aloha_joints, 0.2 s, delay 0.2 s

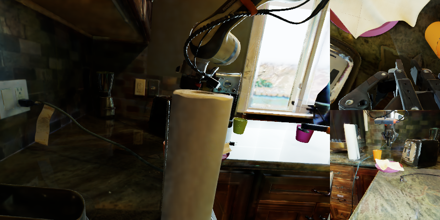R joints 16 2 -3 -131 9 139 -26, 528 137 143, 6 11 -99, -53 85 7, 18. Camera 97 552 309, 77 -59 -22, -59 -80 8
[0.273, 0.039, -0.050, -2.278, 0.155, 2.423, -0.448, 0.21]

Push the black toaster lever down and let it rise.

[0.217, -0.058, -0.100, -2.369, 0.131, 2.568, -0.360, 0.20]
